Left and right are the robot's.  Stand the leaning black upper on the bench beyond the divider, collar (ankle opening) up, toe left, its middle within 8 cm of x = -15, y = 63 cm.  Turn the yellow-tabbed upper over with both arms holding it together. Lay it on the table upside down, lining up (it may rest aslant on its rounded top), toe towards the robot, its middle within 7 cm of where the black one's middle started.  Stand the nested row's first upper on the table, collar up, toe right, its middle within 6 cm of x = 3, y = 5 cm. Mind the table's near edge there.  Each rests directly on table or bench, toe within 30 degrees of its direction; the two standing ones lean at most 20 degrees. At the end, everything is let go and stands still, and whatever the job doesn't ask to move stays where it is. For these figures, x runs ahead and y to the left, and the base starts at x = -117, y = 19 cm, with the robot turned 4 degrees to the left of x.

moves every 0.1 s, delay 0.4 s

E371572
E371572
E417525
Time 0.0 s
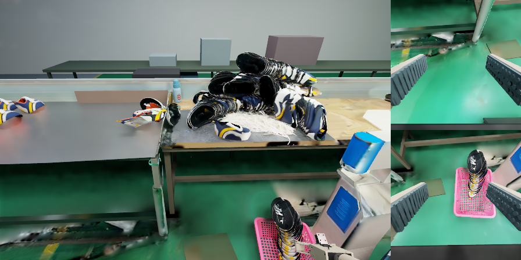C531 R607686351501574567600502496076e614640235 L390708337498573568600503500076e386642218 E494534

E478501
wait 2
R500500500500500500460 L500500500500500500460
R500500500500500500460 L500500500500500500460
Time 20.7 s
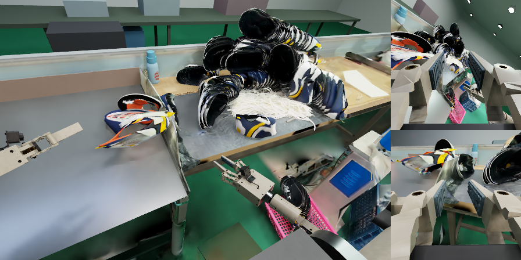C543 R534632354434515574574501567031e625627244 L436583335565499576557434450034e387622223 E474545

B519497500
B519498500
B519498500
B519498500
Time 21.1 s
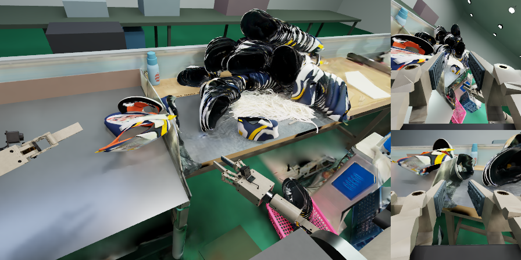C544 R530632349434515574575501566031e621627238 L432583331565499576556434450034e382622219 E474545

B519497500
B519497500
B519497500
B519497499
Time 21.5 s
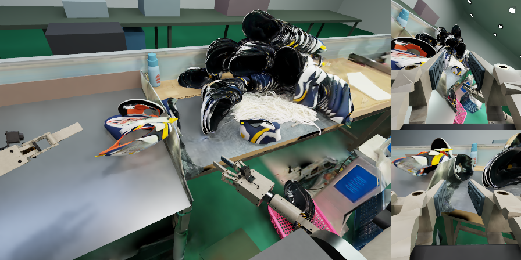C543 R533632352433515573574501567031e625627243 L435583333564499576557434451034e387623220 E474545

B519497499
B519497500
B519497500
B519497500
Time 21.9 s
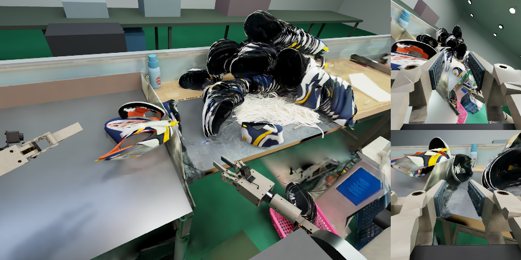C543 R532637351434515574574501567031e623632241 L434588332565499576557434450034e385627220 E474545

B519498500
B519498500
B519498500
B519497500
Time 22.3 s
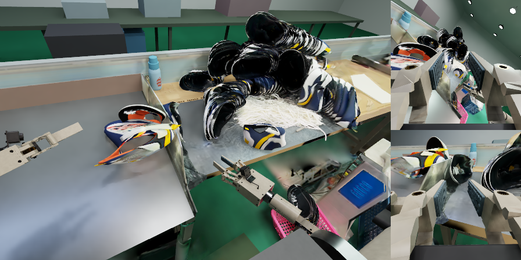C544 R531632355433515573574501568031e624627246 L434583335564499577557434451034e386623222 E474545

B519497500
B519497499
B518497500
B518497500
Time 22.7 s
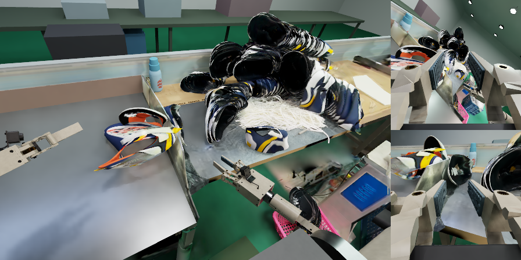C543 R531634354434515574575501566031e623629244 L434585336565499576556434450034e385625224 E474545

B514498500
B509498500
hold
hold
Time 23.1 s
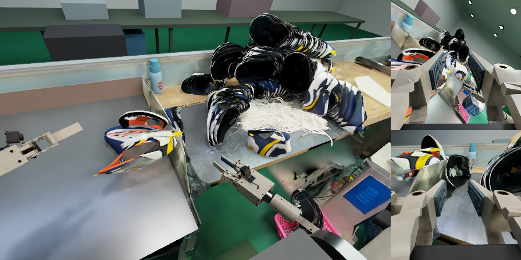C543 R533631354433515573574501567031e625626244 L435583335565499576557434451034e387622222 E474545

hold
hold
R496499501e500502504
R486497504500497500500e501506518
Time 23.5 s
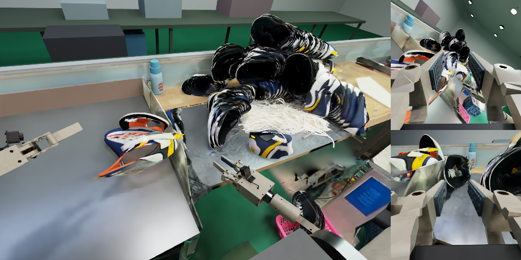C543 R533631349434515573574501567031e626626241 L436582330565499576557434451034e388622218 E474545

R473495507500492501500e502510535
R464494510501490500500e501511549
R461497512501489497500e501508559
R461501513500488495500e501503566
R466505514500489492500e501496567
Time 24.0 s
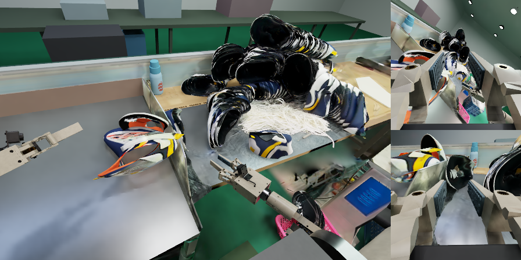C543 R525630351428515568569501573031e626628253 L436582331565499576557434451034e388622218 E474545

R476510517501491489500e501490564
R485512519501492488500e502485556
R493512519501495489500e501484546
R499510517501497491500e502485534
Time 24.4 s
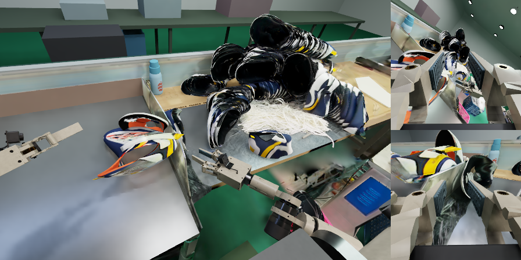C543 R509632357420523555555496583031e626628278 L436582330565499576557434451034e388622218 E474545

R501506511500498494500e501491520
R501501504e500497507
hold
hold
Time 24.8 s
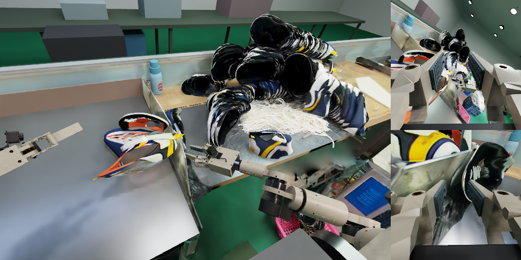C543 R506637364420534549548488587031e627624295 L436582330565499576557434451034e388622218 E474545

hold
hold
R491505506e492501504
R476514516500498501500e479501513
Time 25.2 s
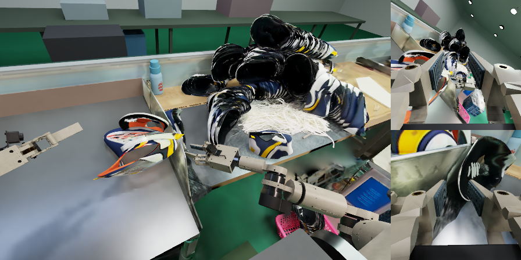C543 R507638365420536549547487587031e626623299 L436582330565499576557434451034e388622218 E474545

R475513517e478500514
R489505509e490500507
R498501501
R493502504e494500503
R498500501
hold
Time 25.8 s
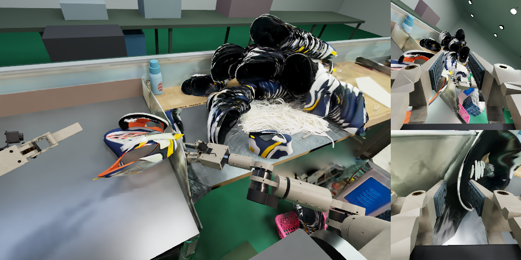C543 R500642370419535547546487588031e620623302 L436582330564499576557434451034e388622218 E474545

R500499500499499500469
R500499500499499500469
R500500500501500500482
R500500500500500500496
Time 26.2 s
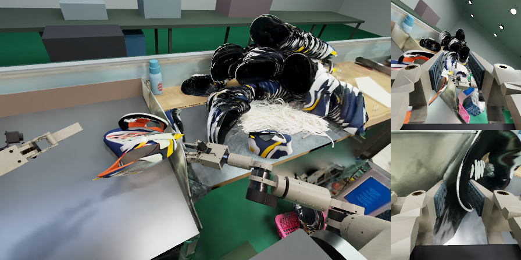C543 R499642371419535547546488588025e620623303 L436582330565499576557434451034e388622218 E474545

hold
hold
hold
hold
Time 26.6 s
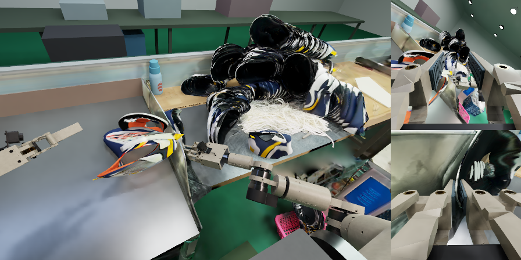C543 R499642371419535547546488588005e620622303 L436582330565499576557434451034e388622218 E474545

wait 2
R501499500
R502498500
R505495501
R508492501501500501496
R509489501e515489508
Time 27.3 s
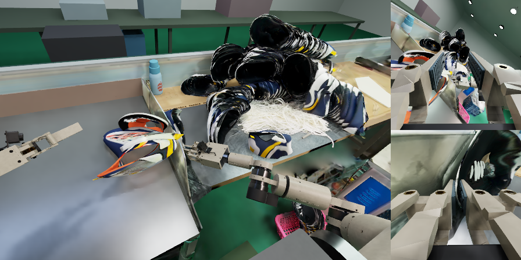C543 R499642371419536547546488588005e621622304 L436582330565499576557434451034e388622217 E474545

R511488501502500500496e517486511
R511486500503500500496
R510484499502500501496
R510482499503500501496
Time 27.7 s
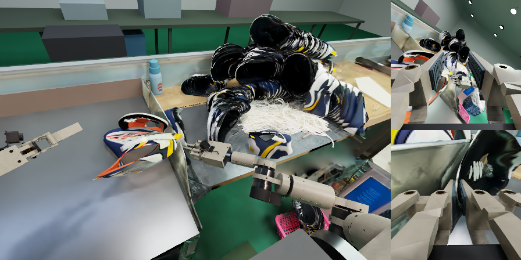C543 R503638371419534547546487588005e625619305 L436582330565499576557434451034e388622217 E474545

R510481499504501501496
R510482498503500501496
R509483497503500501496e512492502
R508483498503500501496
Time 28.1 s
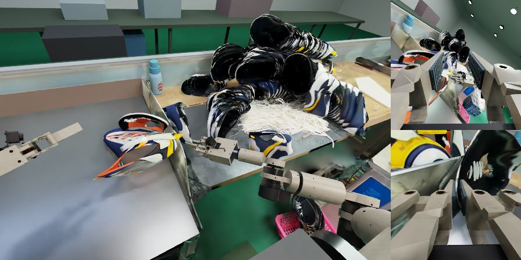C543 R507630370418531549546483587005e631616306 L436582330565499576557434451034e388622218 E474545

R508485498502500501496
R507487499502500500496
R505489499502500500496
R504492499
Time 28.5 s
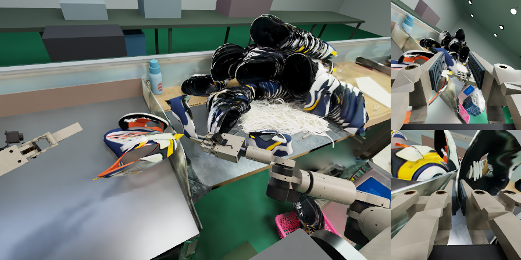C543 R510624369418528550546481587005e635614306 L436582330565499576557434451034e388622218 E474545

R503496499
R502498500
hold
hold
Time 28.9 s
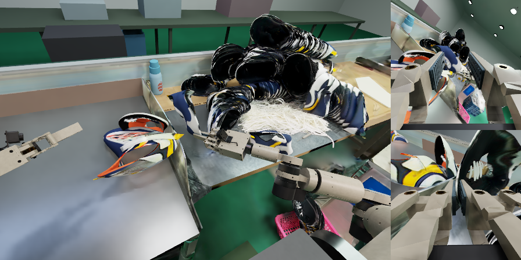C543 R512619369418526550546479586005e637612306 L436582330565499576557434451034e388622218 E474545

hold
R500499501501500501496e499503497
R499499501e498504497
R498499501501501501496e497503499
R497496501503502501496e496504498
R497496501503502501496e495505497
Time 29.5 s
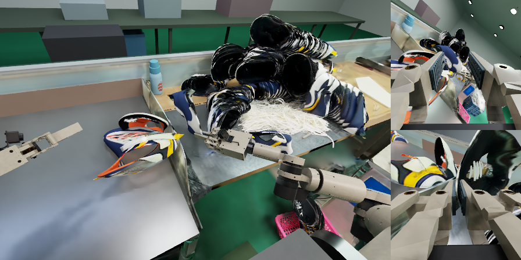C543 R513618369417525551546478586005e638612306 L436582330565499576557434451034e388622218 E474545

R496495501503502502496e494506497
R495494501504502503496e493507496
R494493501504502503496e492508495
R493493500504502503496e491508495
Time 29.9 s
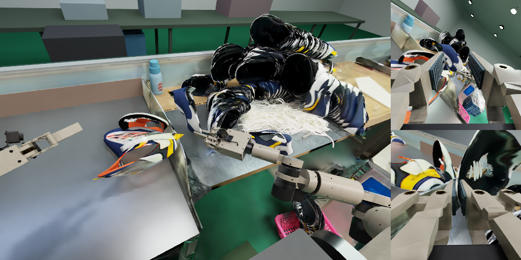C543 R512617369418522553549476584005e636614305 L436582330565499576557434451034e388622218 E474545

R492491498505502504496e491509494
R491491496505502503496e490509493
R491491495506502503496e489510493
R490490493506501504496e489510492
